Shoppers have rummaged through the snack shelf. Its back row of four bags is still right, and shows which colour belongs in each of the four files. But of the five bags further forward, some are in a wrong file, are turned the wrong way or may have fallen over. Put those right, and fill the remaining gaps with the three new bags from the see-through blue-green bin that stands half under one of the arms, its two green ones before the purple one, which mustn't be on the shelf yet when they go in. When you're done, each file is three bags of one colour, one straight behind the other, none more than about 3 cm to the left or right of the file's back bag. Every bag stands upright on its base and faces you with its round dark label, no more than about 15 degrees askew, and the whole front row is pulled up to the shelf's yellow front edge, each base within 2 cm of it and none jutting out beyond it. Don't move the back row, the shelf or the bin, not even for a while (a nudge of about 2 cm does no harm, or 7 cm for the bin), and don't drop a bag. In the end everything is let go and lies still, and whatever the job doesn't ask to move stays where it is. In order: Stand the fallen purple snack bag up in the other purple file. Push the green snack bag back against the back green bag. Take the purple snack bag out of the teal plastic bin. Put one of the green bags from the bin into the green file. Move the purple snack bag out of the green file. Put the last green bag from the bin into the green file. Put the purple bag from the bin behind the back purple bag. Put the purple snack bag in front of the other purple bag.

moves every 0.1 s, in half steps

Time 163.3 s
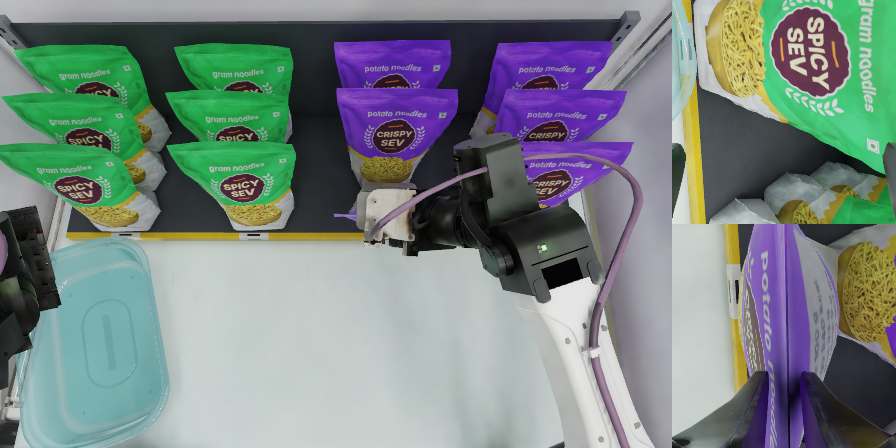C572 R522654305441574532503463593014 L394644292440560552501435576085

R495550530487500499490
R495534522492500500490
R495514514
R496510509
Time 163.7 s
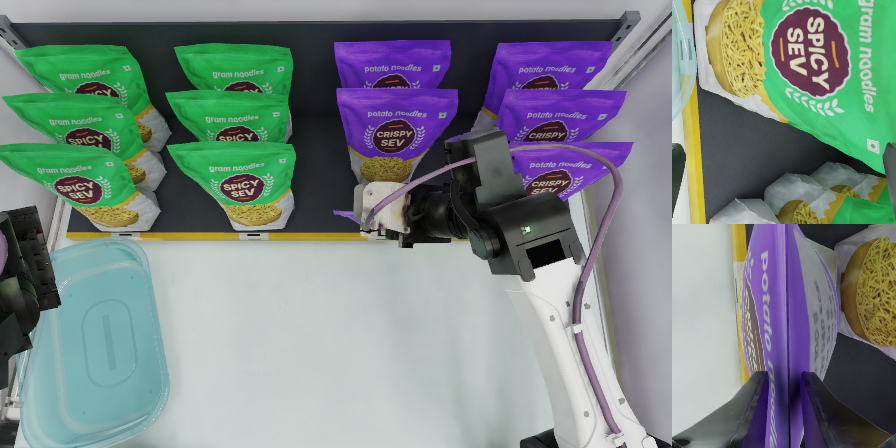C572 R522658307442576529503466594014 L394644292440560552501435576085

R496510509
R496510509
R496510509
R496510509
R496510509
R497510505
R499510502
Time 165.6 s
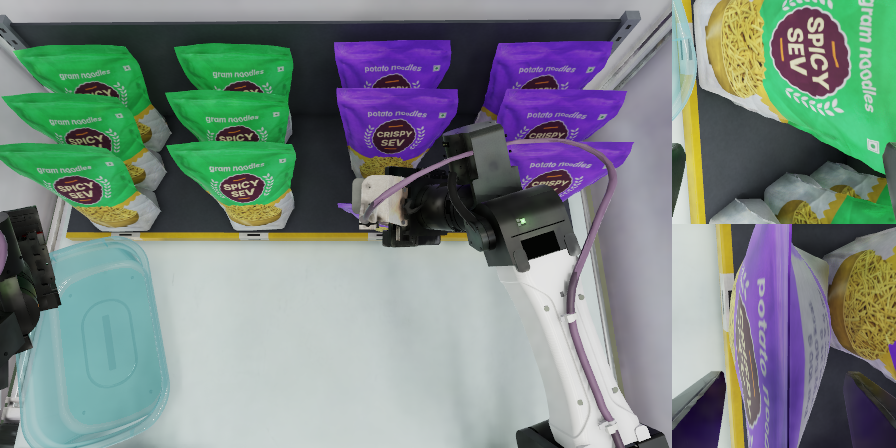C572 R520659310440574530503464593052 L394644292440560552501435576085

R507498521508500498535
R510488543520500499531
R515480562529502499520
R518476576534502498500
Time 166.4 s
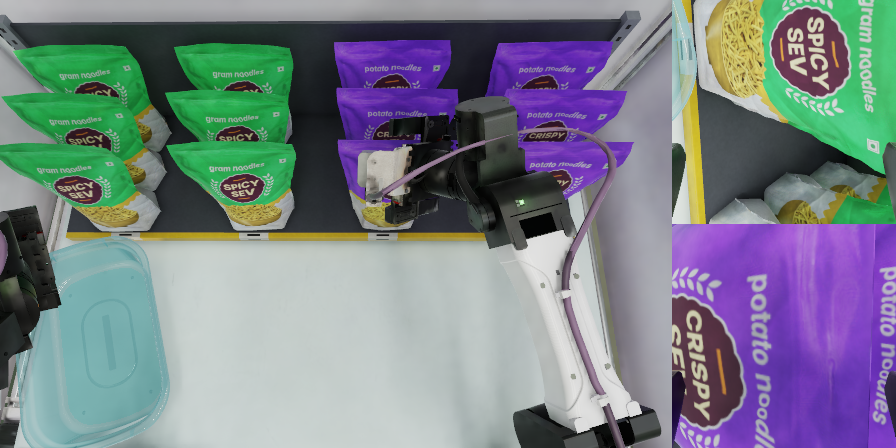C572 R521654329437561548501439579085 L394644292440560552501435576085

R545426458528504495500
R547428404519506495500
R544416374518506498500
R539436357512506497500
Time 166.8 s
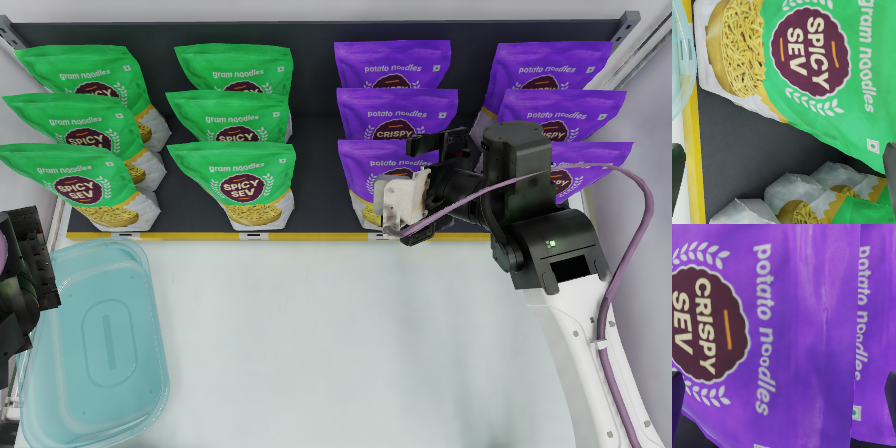C572 R525645318436556553501431573085 L394644292440560552501435576085

R537466355505508497500
R533498373499508494500
R527522389494508493500
R524528414492510494500
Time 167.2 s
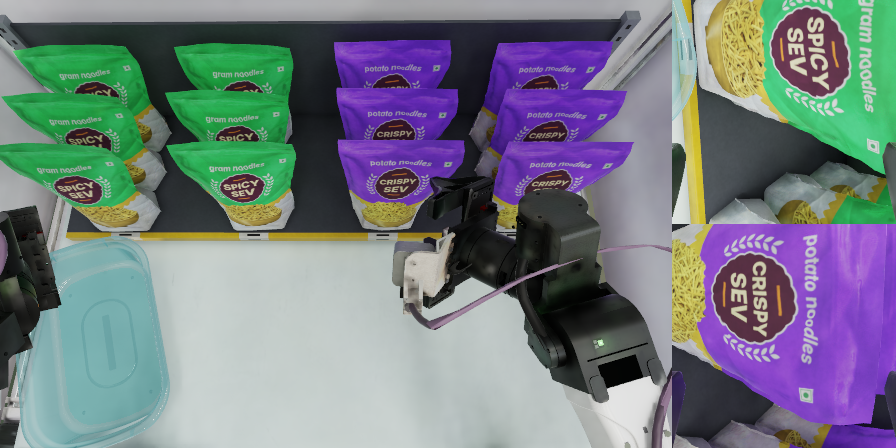C572 R528641299435553555500428569085 L394644292440560552501435576085

R524530430492510494500
R522524454493512496500
R520520471493512496500
R518518481493512496500
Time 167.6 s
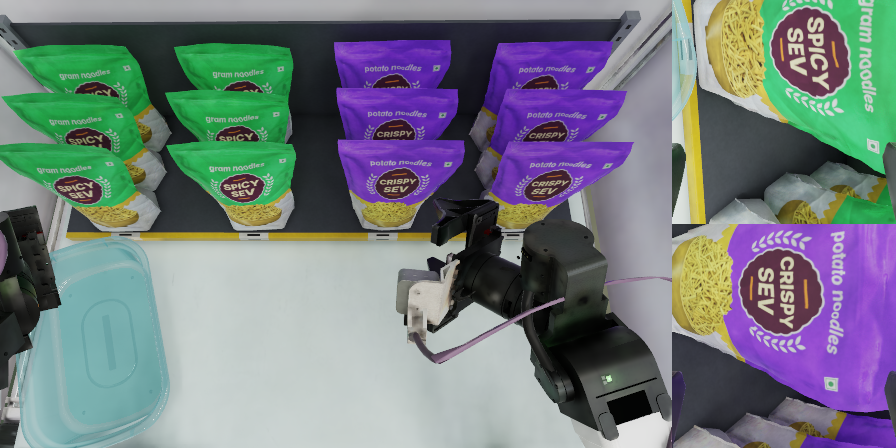C572 R529641294435553555500428569085 L394644292440560552501435576085

R517518486493510496500
R517520484491510496500
R517520484491510496500
R515516484491510496500
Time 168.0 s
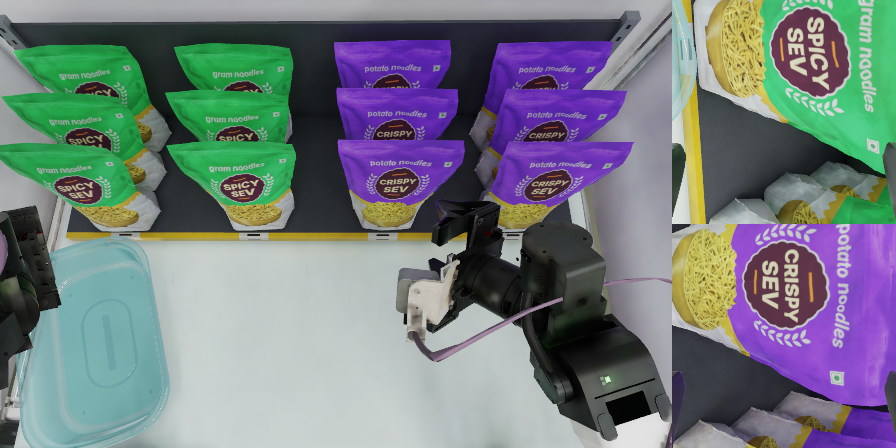C572 R530643294437553556501428570085 L394644292440560552501435576085

R511510485493506498500
R507508488495504497500
R504510493
R501508496
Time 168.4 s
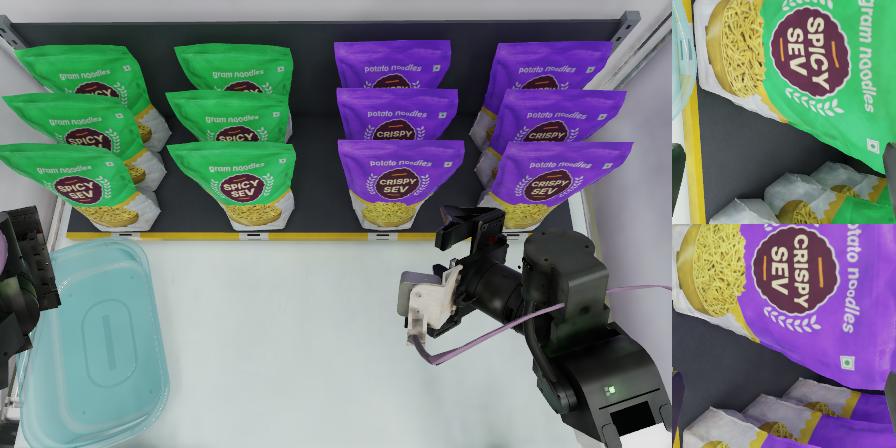C572 R531643292439555557502429571085 L394644292440560552501435576085

R500506498
hold
hold
hold
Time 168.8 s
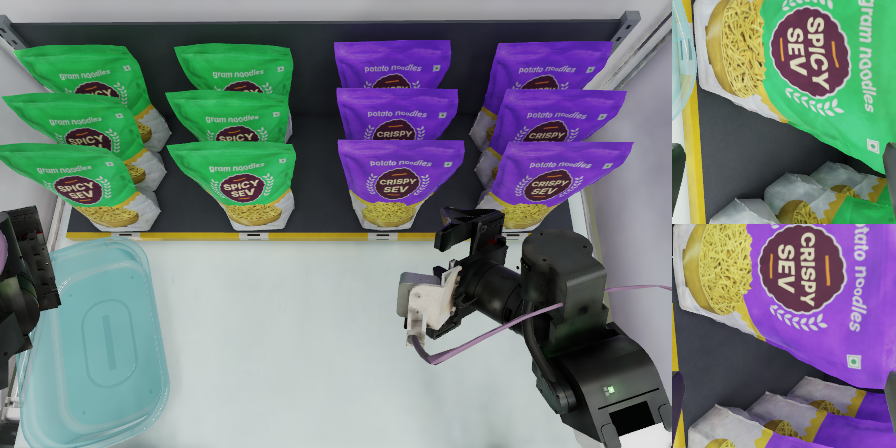C572 R531644292440556557502430571085 L394644292440560552501435576085

hold
hold
hold
hold
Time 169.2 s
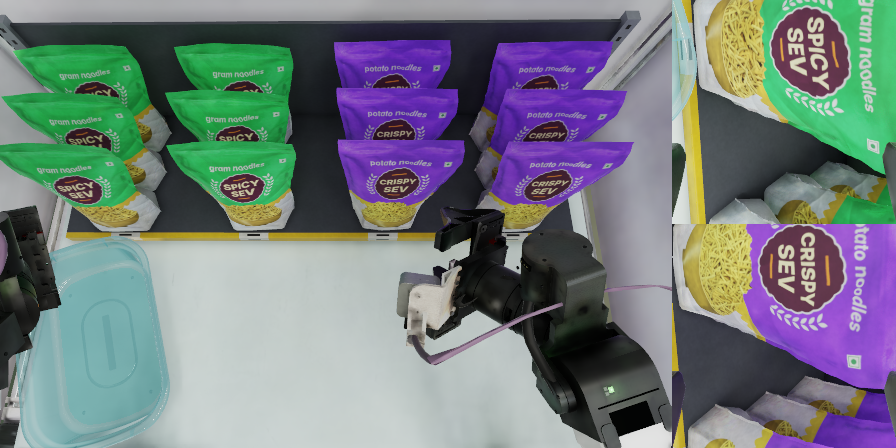C572 R531644292440556557502430571085 L394644292440560552501435576085

hold
hold
hold
hold
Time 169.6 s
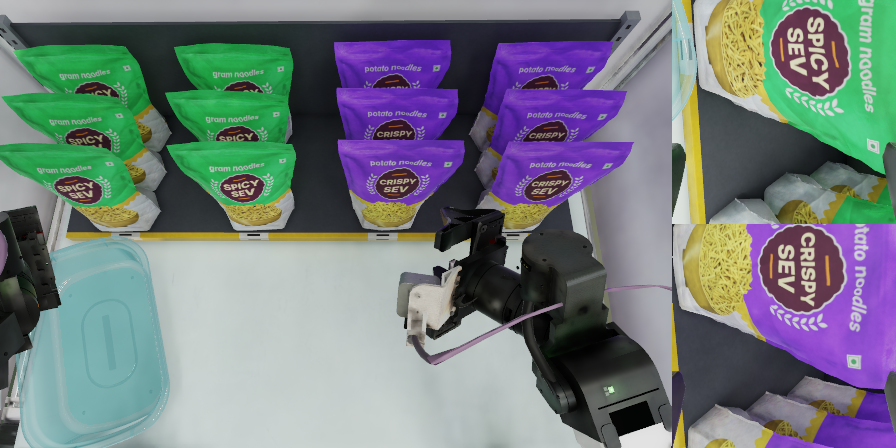C572 R531644292440556557502430571085 L394644292440560552501435576085

hold
hold
hold
hold
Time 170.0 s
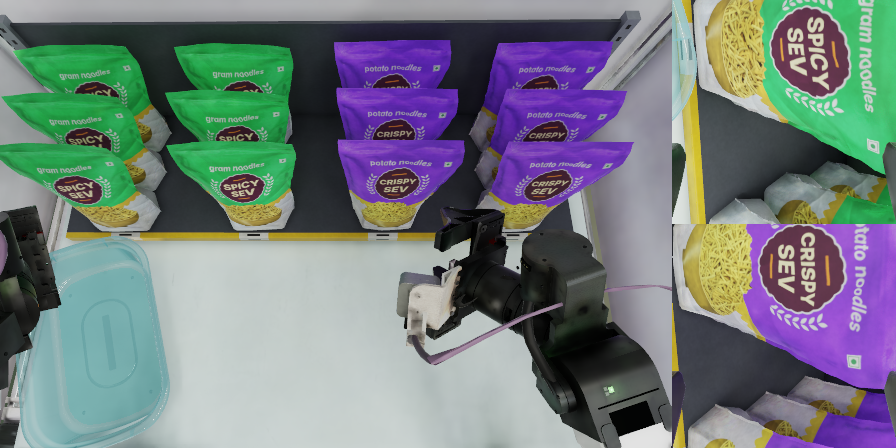C572 R531644292440556557502430571085 L394644292440560552501435576085

done
